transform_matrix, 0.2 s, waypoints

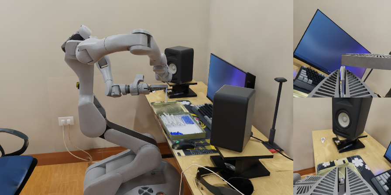R 496 134 230, 29 78 -55, 95 -30 7, 14. L 491 125 193, 96 -27 11, -28 -77 57, 11. Camera 108 -1759 819, 13 93 -34, 99 -13 0
right matrix: 0.114 0.951 0.286 0.496 0.542 -0.301 0.784 0.134 0.832 0.066 -0.550 0.230; gripper: 0.014
left matrix: 0.067 -0.283 0.957 0.491 0.576 -0.772 -0.269 0.125 0.814 0.569 0.111 0.193; gripper: 0.011

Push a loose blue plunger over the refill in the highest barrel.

right matrix: 0.116 0.950 0.289 0.489 0.541 -0.304 0.784 0.117 0.833 0.065 -0.549 0.248; gripper: 0.016
left matrix: 0.067 -0.283 0.957 0.491 0.576 -0.772 -0.269 0.125 0.815 0.569 0.111 0.193; gripper: 0.000
